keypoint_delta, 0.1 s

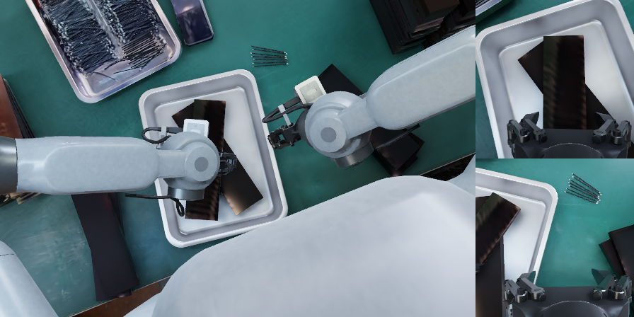R 115 950 231, -12 97 22, 87 0 50, 89. L -69 996 171, 2 97 22, 100 0 -7, 88. Camera 1048, 0 99 17, 100 0 0

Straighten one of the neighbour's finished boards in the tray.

L500506501504501499495500500
